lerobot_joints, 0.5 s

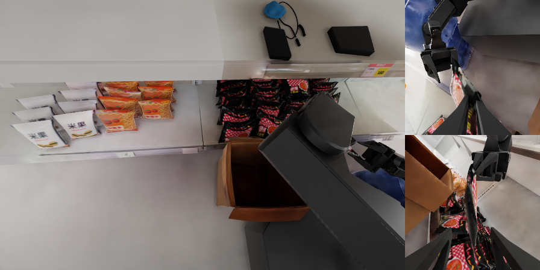R joints -1 5 -3 -97 60 45 -57, 380 -71 227, 42 91 6, 60 -32 73, 49. L joints 83 -29 -111 80 -13 -31 59, 396 51 277, -50 -65 -57, -36 76 -54, 9. Camera 245 573 820, 35 -13 -93, -10 -99 10
{"right_j1.pos": -1.0, "right_j2.pos": 4.8, "right_j3.pos": -2.6, "right_j4.pos": -97.0, "right_j5.pos": 60.0, "right_j6.pos": 45.1, "right_j7.pos": -56.9, "right_grip.pos": 49, "left_j1.pos": 83.0, "left_j2.pos": -28.8, "left_j3.pos": -111.2, "left_j4.pos": 80.1, "left_j5.pos": -12.9, "left_j6.pos": -31.0, "left_j7.pos": 58.8, "left_grip.pos": 9}

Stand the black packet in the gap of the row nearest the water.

{"right_j1.pos": -3.4, "right_j2.pos": -0.2, "right_j3.pos": 0.4, "right_j4.pos": -94.6, "right_j5.pos": 61.5, "right_j6.pos": 44.2, "right_j7.pos": -54.3, "right_grip.pos": 48, "left_j1.pos": 83.0, "left_j2.pos": -28.8, "left_j3.pos": -111.2, "left_j4.pos": 80.1, "left_j5.pos": -12.9, "left_j6.pos": -31.0, "left_j7.pos": 58.8, "left_grip.pos": 5}
